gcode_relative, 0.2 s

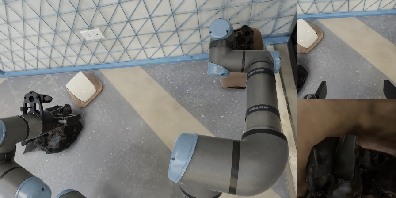R 775 -254 187, 32 -17 -93, -92 -28 -27, 62. L 368 335 432, 49 1 -87, 0 -100 -1, 87. Camera 151 -199 1055, 39 32 -86, 13 -95 -29

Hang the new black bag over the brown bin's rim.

T1 G91 G1 X0.1 Y0.0 Z0.5 A0.0 B0.0 C0.0 S22.1
